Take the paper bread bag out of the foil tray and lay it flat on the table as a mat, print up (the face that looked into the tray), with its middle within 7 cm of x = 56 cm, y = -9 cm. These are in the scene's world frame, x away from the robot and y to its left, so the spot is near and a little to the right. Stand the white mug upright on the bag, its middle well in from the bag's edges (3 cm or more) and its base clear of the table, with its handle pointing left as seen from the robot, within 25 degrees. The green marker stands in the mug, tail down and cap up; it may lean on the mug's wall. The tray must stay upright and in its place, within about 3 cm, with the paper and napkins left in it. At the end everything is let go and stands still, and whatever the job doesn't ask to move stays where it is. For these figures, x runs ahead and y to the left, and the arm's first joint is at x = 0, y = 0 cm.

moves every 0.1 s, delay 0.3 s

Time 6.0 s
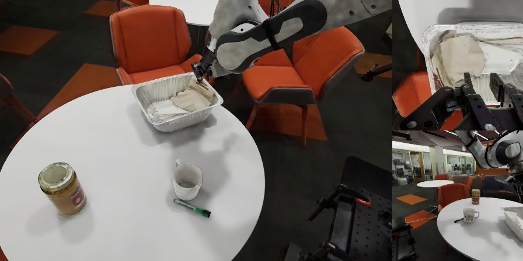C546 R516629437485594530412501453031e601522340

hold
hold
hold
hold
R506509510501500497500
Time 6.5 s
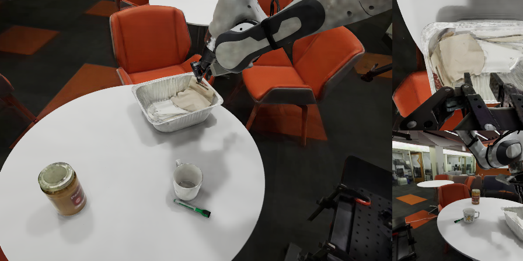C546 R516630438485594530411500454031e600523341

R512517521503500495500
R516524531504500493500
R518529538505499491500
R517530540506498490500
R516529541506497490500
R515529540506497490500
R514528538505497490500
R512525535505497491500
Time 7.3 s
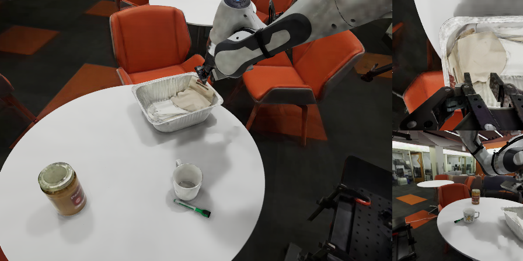C546 R523639449493594534411509456031e597531345

R507518527504497493500
R503517519503497494500
R501516512502497496500
R501515508502497496500
R502514506502497497500
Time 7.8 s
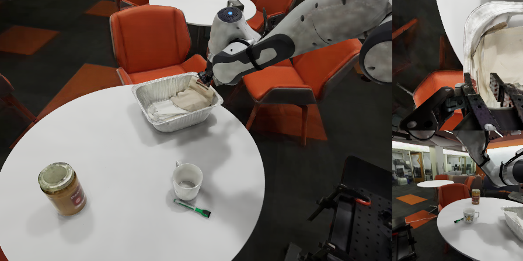C546 R527648459499593537412517456031e595541349

R502510506502497497500
R502507506502497498500
R501506506502497498500
R501507506502497498500
R501505505502497498500
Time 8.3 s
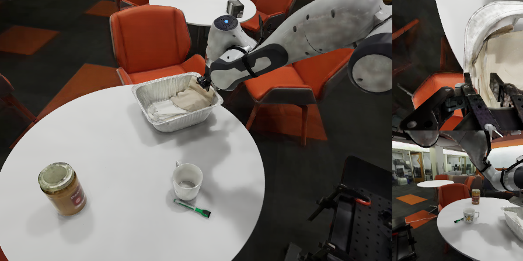C546 R527655460501593537412519456031e594547351

R501506505502497498500
R501506505502497498500
R501504505502497499500
R502502505502498499500
R501500505503498499500
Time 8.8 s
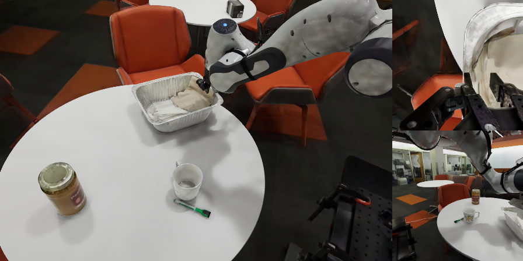C546 R527657460501593537413519455031e594549351

R501500505502498499500
R501500505502498499500
R501500505502498499500
R501500504502498499500
R501500503
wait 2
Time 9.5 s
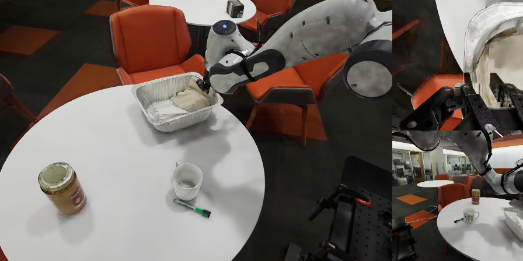C546 R527658461502593538413520455031e594550352

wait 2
R500502499
R499505499500499500500
R498505498
R496506497
R493506495
R491505494
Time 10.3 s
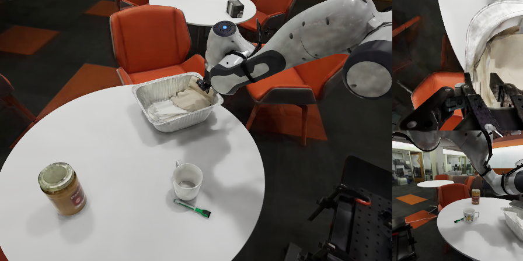C546 R527658461501592539414521454031e594550352

R488505492
R487505491498500501500
R488505490495500507500
R489505490492501512500
R491506491489501517500
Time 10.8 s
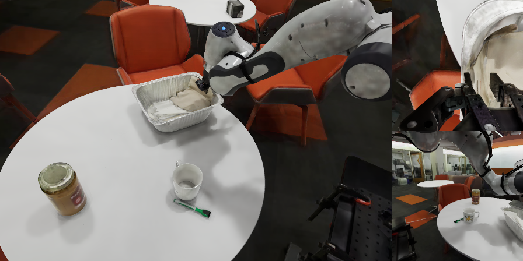C546 R525658461501592540414521453031e594551352

R494506492488500520500
R497506492487500522500
R497505491486499522500
R500503491490499516489
R501501492493499510489
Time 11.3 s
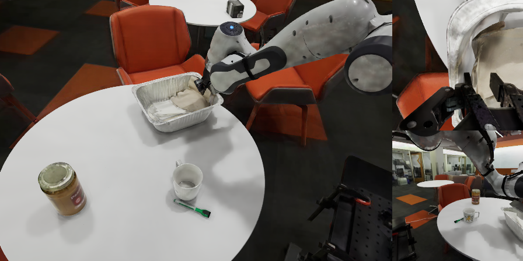C546 R522661461484594532412501453031e598552356

R500501491496499505484
R497500489497499503493
R496500488497499503481
R496499489498499503488
R496499489498499503490
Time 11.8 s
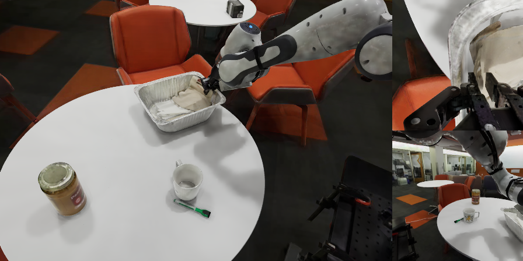C546 R524662462474593525412488454013e605552362

R497498490498499502492
R497498489497499502492
R497498489497499502493
R498498490497499502493
R500498492
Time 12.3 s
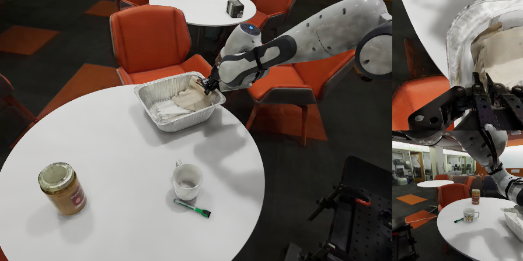C546 R524662462473593525412487453008e605552362

R501498494
R502498496
R502498498
R501498499
hold
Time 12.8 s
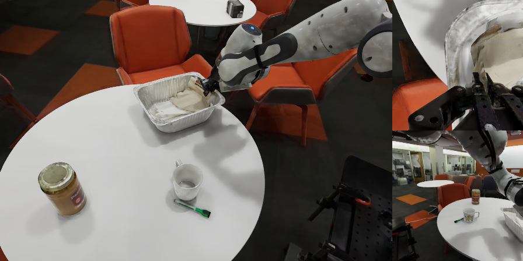C546 R523662460471593523413484453008e606551362

R500499502
R500499502
R500499502
hold
hold
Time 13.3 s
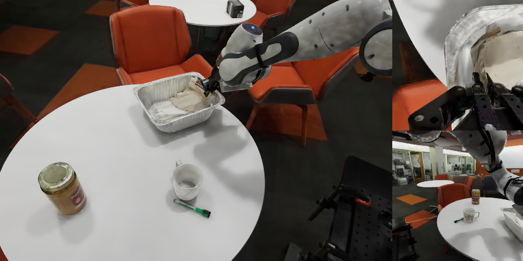C546 R523662459471593523413484453008e606548362

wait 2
R501491502
R502481502
R502464502
R503452500
R505444497
R506441495
R507442493
R507444493
R507463493
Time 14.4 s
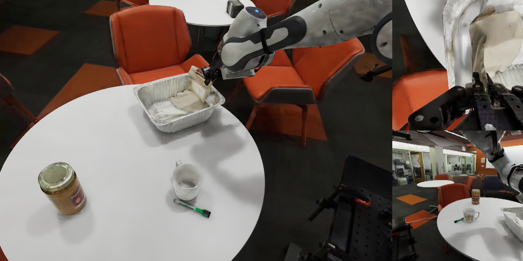C546 R523647462470592524413484453008e608542360

R507481493
R506497494
R505505495
R504506497
R503504499
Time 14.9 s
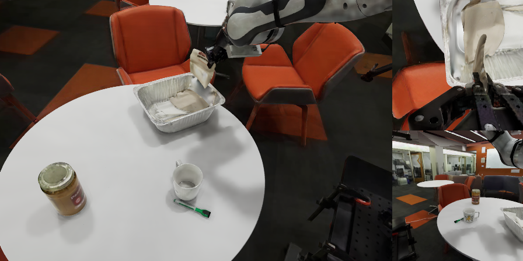C546 R524629461470593523414484452008e610532357

R502501500
hold
hold
hold
hold
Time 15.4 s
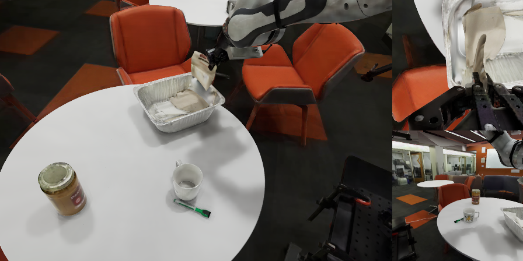C546 R525631460471593522413484452008e611530356

R502492487496497499492
R505485474492493498492
R506479465489490497492
R508474458487488497492
R510473455486486497492
R510475456487486498492
R511479456486485499492
R511482454485485500492
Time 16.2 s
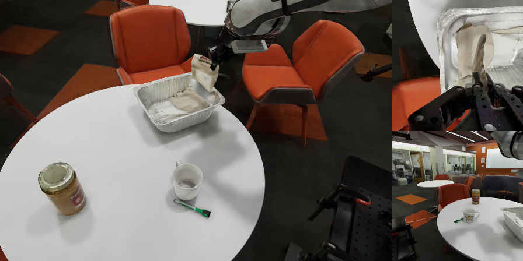C546 R526624449473596507417481448008e614526354

R510486460487486501492
R512493460486485503492
R513499458485484505492
R511502467488487505492
R513510469488488508492
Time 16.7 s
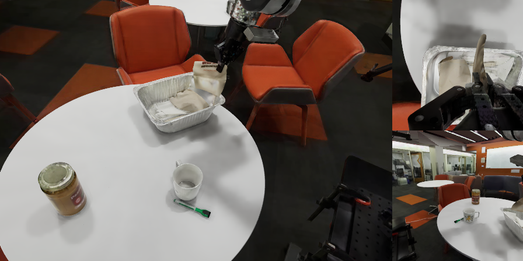C546 R530617433475596485426471440008e618520353

R514516468488487510492
R512515473490489510492
R513521476490490511492
R512527478490490513492
R510527481490491513492
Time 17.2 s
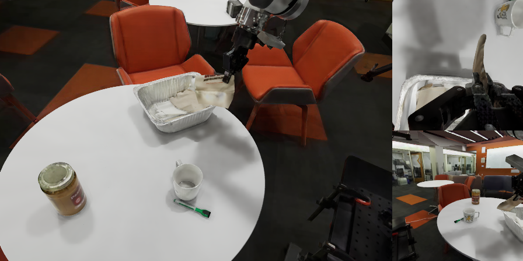C546 R535621419472589465438455436008e623519354

R510533482490491515492
R509536482489491516492
R507533484490492515492
R508535484490491516492
R507535484490491517492
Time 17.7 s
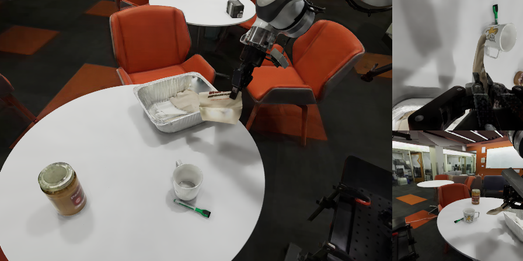C546 R541630411466581452450441437008e627521358

R506532486490492516492
R506534486490492516492
R507535486489492517492
R504532490490493516492
R503535493491494516492
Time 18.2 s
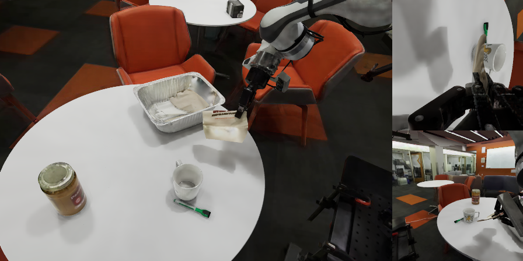C546 R547645401460565436469424443008e632531365

R503538494491494516492
R501535496492495515492
R498540502494497512492
R496545507497498509492
R495539510499499506492
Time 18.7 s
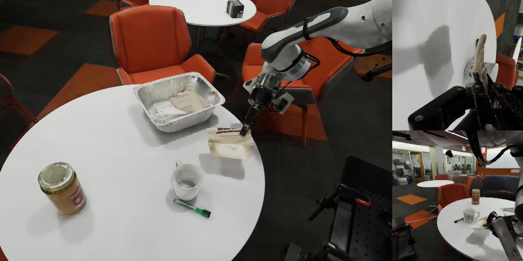C546 R552657392458550424486414451008e635543372

R495533511500499504492
R497524511501498503492
R498518511502498502492
R498514510502498502531
R499511509503497501531
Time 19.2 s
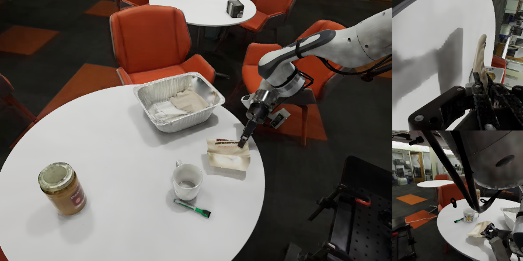C546 R551668391454544422491411455008e635554375

R499510508502497501530
R500510507502497501521
R500510507502497501512
R501511507502498501500
R500509507
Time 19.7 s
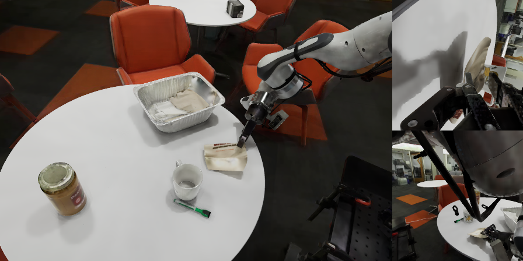C546 R551669392454543422492411456037e635558376

R500507506
R500503505
R500501503
hold
hold
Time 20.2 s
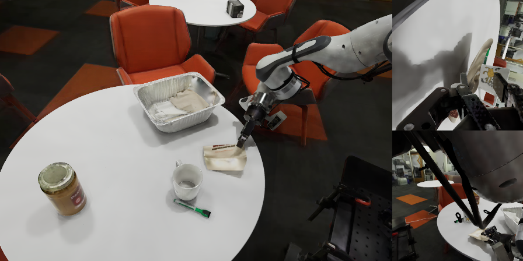C546 R551672394455543422494411454040e634560376

R502499499
R505499504
R509499509
R513499516
R515499521
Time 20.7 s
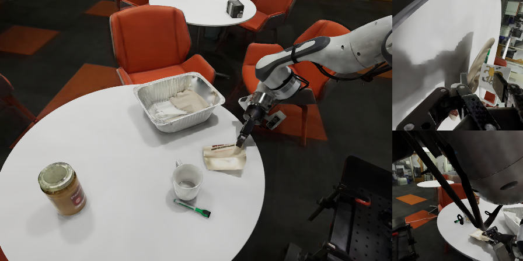C546 R550672394455544422494411454040e634561376

R515497523
R514495522
R511495518
R509486515
R508477513
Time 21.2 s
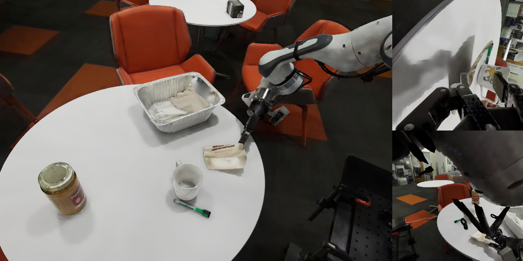C546 R556671401456545422494412453040e635562376

R506480509
R504484505
R502490502
R501493500
R501495499
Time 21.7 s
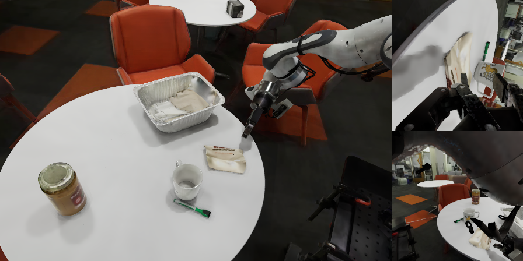C546 R558666406456544422495412453040e635563376

R501495499
R501495499
R501495499
R500495498
R500496497
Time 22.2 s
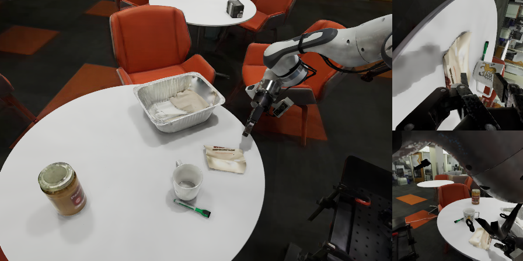C546 R559665406456544422495412453040e636562376

R500498497
R500500498
hold
hold
R499502501
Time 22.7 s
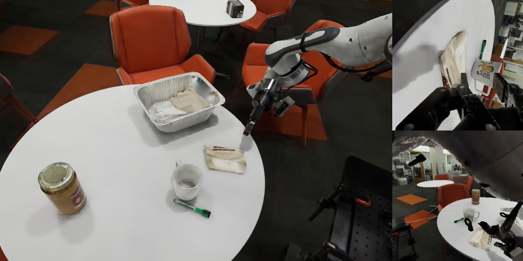C546 R559664405455543422494411454040e637561376

R499502502
R499502502
R499502502
R499501501
hold
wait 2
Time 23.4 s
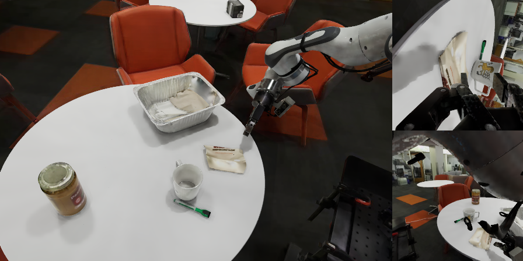C546 R559664405455544422493411454040e637561376

hold
R487500493502500495500
R475499485504501490500
R467497479506501486500
R461495474507501483500
R460493473507501482500
R465493475507502483500
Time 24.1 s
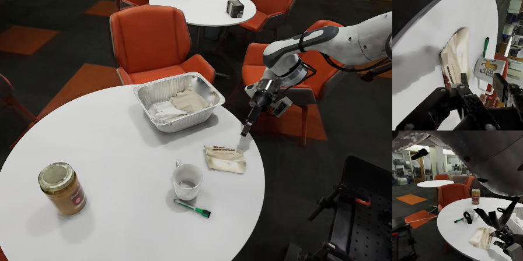C546 R555665404455547424489413453040e635559376

R467494476507502483500
R470496477507503482500
R473497479506503482500
R473497478509504482500
R472496477511505482500
